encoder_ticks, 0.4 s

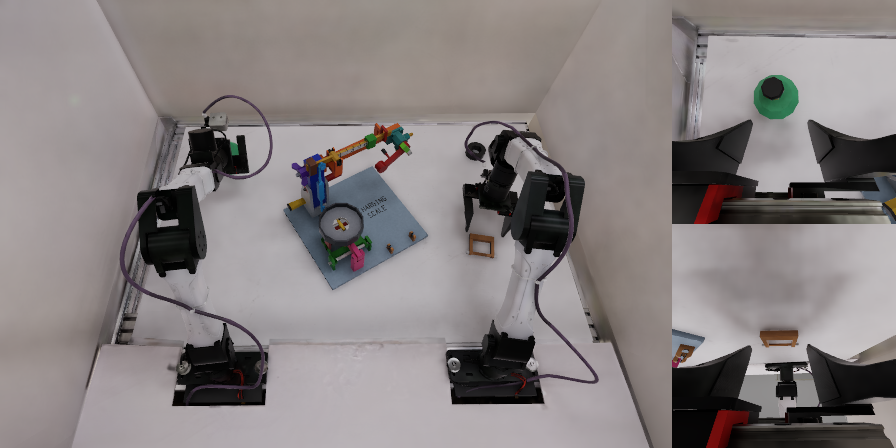R joints -8 129 103 -77 0 3, 340 -347 37, -23 4 -97, -19 -98 0, 87. L joints 6 117 78 4 4 2, 547 353 74, 82 2 -58, 3 -100 1, 92. Camera -169 41 950, 50 1 -87, -1 -100 -1
1958,3511,3216,1174,2043,2084,87,2116,3383,2937,2096,2093,2074,92

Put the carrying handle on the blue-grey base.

1956,3511,3213,1154,2035,2080,88,2116,3383,2937,2096,2093,2074,93
